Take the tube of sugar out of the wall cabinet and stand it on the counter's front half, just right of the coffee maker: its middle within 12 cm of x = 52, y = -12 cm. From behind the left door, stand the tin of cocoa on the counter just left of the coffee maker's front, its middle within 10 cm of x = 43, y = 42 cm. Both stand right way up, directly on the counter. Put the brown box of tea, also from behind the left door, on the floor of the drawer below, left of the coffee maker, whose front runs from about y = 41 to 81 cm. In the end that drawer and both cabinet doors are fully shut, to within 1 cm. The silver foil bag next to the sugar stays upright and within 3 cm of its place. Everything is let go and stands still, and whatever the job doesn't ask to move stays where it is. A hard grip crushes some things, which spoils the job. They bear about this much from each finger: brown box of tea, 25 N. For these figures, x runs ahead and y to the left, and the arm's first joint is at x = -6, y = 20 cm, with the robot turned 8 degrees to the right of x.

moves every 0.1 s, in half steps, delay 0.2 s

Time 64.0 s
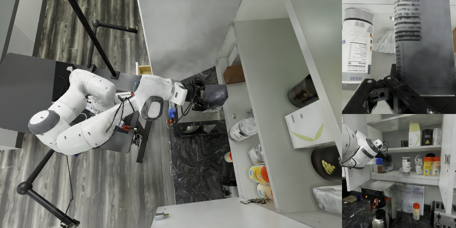C572 R543689329590544500498503600072e380681288

R406498472502532508490
R418498476502528505490
R413500476502530505490e411480552
R408504473502532505490e409484555
R400504471503536506490
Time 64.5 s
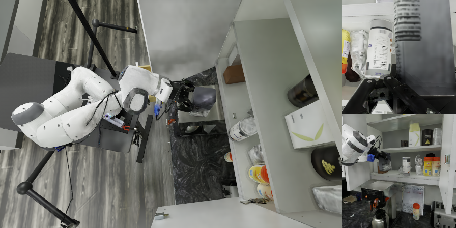C572 R530686324587547487513505599072e366678294

R417506478502532505490
R411508479503534504490
R408510480503536504490
R398510479503538504490
R391510480503542504490
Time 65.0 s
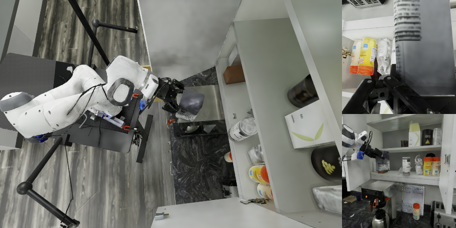C572 R516685319581550470530507595072e352676303

R386514479504544502490
R391516482504544502490
R391524487504544502490e430514571
R392528489504546502490e434514571
R400528492502544501490
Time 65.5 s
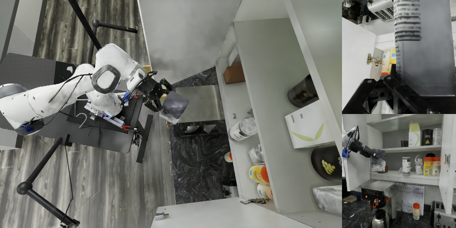C572 R498685317570553453551508586072e341677313

R400534496502546501490
R400538500503546499490
R409538501501544498490
R409544505501544498490
R408548510502546496490
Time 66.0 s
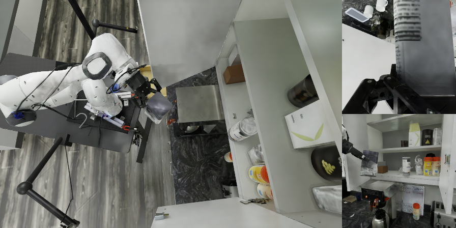C572 R481689319555556439569510571072e334678322

R412550512502546496490
R416554516500546496490
R419556520498546495490
R421560523497548496490
R444544511497538496490
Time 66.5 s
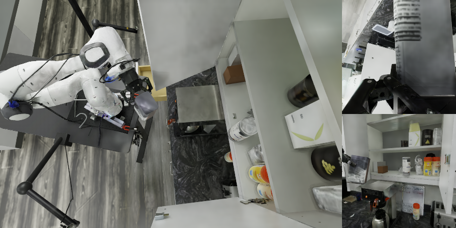C572 R466698325540558429583509554072e330677328

R451546515497538496490
R451552519497538496490
R444560529496542498490e529434534
R454550523495538497490e530438528
R458552527493536496490
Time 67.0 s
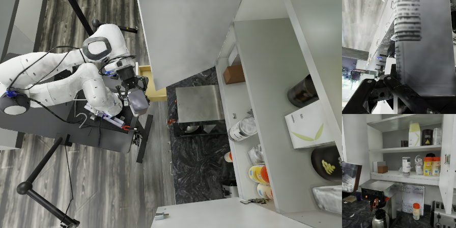C572 R456707332527560424592508539072e331673333

R460556533493536496490
R455562542493538496490
R462550529492534498490
R465552531492534498490
R465554536492536498490
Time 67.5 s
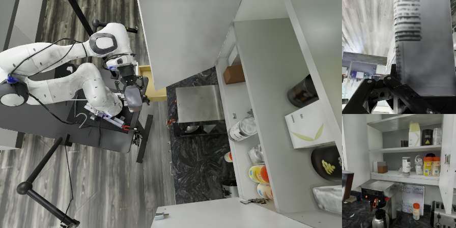C572 R449718341515560421597507524072e336664338

R463558544492538498490
R469544536492532498490
R477546538491532500490
R482552542491532500490e600416568
R484560551492532498490e613414577
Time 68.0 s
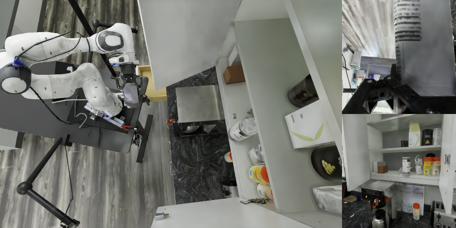C572 R444729350505560420599507511072e345653345

R490552540492528498490
R498558542491526500490
R505562546491524500490
R508570552491524500490
R507560542493522501490
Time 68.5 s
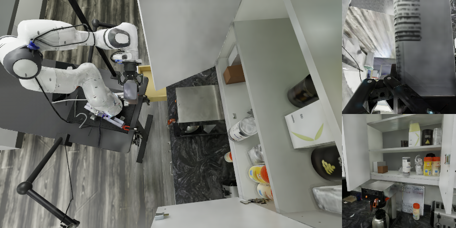C572 R442740361496558419600508501072e362641355

R514560542493520501490
R522562544493518501490
R529568547491516500490
R526558537491514500490
R538558534490510501490
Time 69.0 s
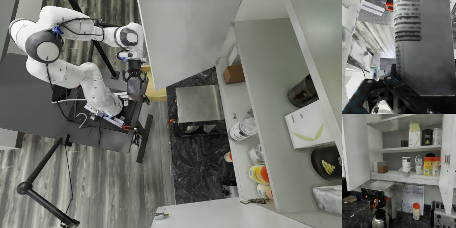C572 R444750372491558419599510497072e382636366

R551556532488506501490
R563558534488502501490
R553550524489502499490
R560552523489500499490
R567550523489496499490
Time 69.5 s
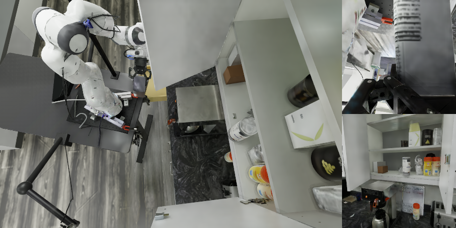C572 R451758381491556418599513498072e401635374

R578550524489492499490
R565542515489496499490
R571540511489494499490
R578538508487490500490
R587536506487488500490
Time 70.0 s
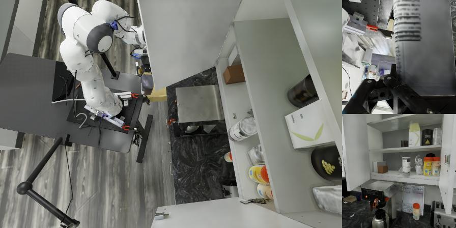C572 R461767389497555417598516507072e420640380

R573526499485492499490
R576526498485490499490
R580526500484488500490
R588528505482484499490
R574522497484488500490e546542536
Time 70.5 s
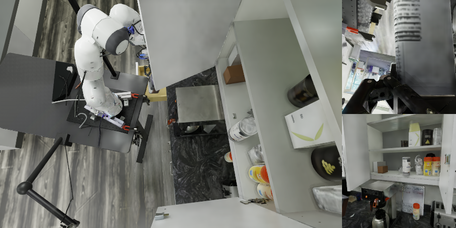C572 R476774396506554416597517518072e434648385

R576526498484488500490e543546539
R581528498482486499490
R589532503483484498490
R575526495486488497490
R576532493486490497490
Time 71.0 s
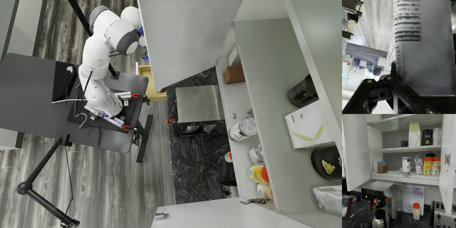C572 R487780401514551415594519527072e441655390

R579534493484490496490
R589540496485490494490
R575532492485492494490
R573540492486496492490e529558538
R573544492486498492490e528564540
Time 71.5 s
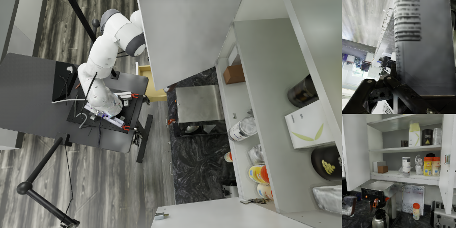C572 R499788406521550416592519535072e448664396

R581550494487496491490
R572544493490496490490
R567556489491502488490
R564566487494508486490
R568576487494512481490
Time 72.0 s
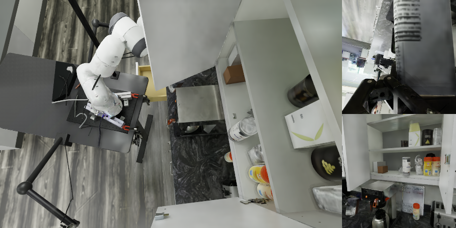C572 R508797410525547415591517536072e452675402

R559564484494510481490
R552574480496514478490e518584535
R544580478496518473490e512590536
R539586478497522471490
R528588477497522476490
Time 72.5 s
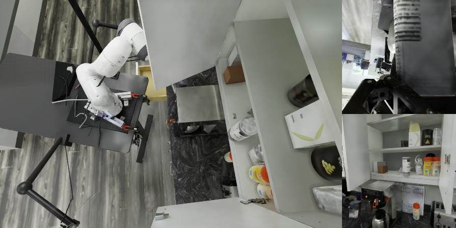C572 R516812412523546414595510531072e457690407

R524584477497520480490
R521574473498516483490
R520556472497514485490e495562522
R517542473496512486490e489548524
R515530472495508488490
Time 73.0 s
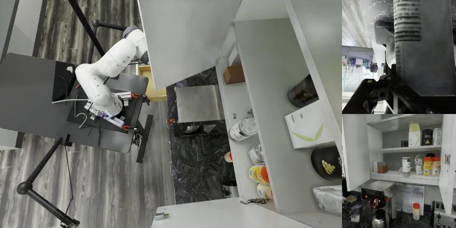C572 R518826413519546413597504523072e458702411

R513522475494506490490
R512520473495504493490
R513520468495506493490
R515520465495506493490e492522511
R515520463495506493490e490522515
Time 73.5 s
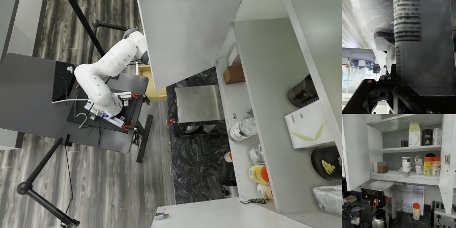C572 R518830414519546413597502523072e456708414

R515516465495504493490
R514506466494502494490
R513502468494502494490
R514500466494504494490
R513500464495504497490
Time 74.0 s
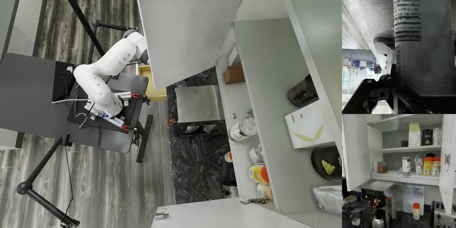C572 R518833414519546413598501522072e455710416

R513500464495504497490
R513500464495504497490
R511500467495502497490
R507500479
R501498489
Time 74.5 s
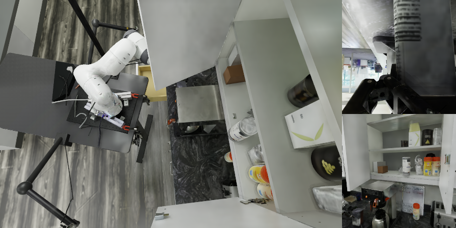C572 R520833411518544412598500521072e455711416

R498498499
R496498503
R496496503
R497496501
R497496501
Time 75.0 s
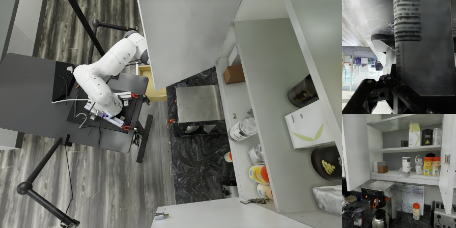C572 R520834409519543412598500521072e455711416

hold
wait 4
R498498499500502500516
R498498499500502500516
R498498499500502500516
R498498499500502500511
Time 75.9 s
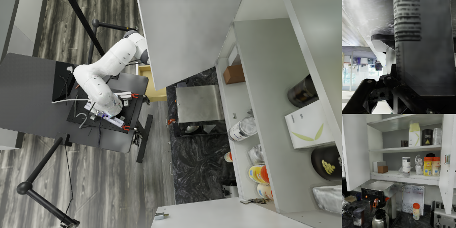C572 R520834410519543412598500521077e455711416

R496502495
R494504494
R494506494
R497504496
R498504499
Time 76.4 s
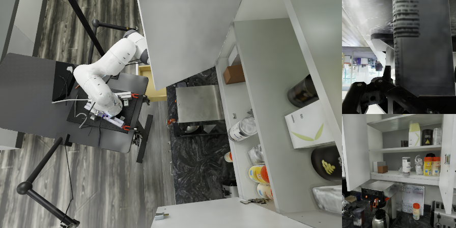C572 R520833410518543412598500520088e455711416

hold
hold
hold
hold
hold
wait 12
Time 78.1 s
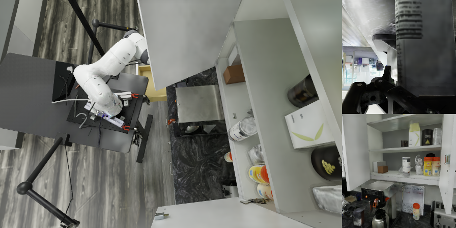C572 R520833409518543412598500520088e455711416

hold
R497488523
R491476550
R486466572
R484460585
R466442563499498511500e465468531
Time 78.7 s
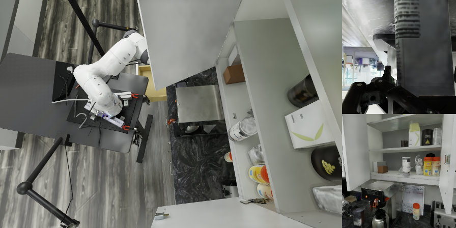C572 R519830415517544412598499519088e454710417

R451426537499498522500e469436520
R432404491501496532500
R424382452501492539500
R413366421506490540500
R429394430506492531500
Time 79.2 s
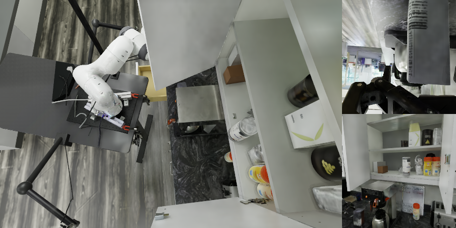C572 R511821422513545412598509519088e450703418

R420396425513488530500
R411398420518484530500
R400390412520482534500
R419412427518484526500
R416404423519484524500
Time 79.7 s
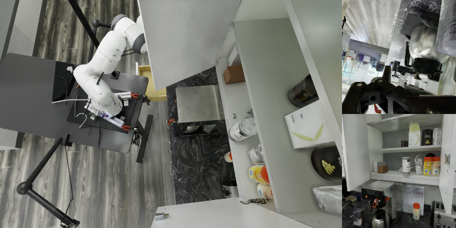C572 R500803411508549413594525523088e447678410

R411402420521482525500
R400392412524478527500
R395382405526476528500
R417408426524482520500
R416406423524480520500
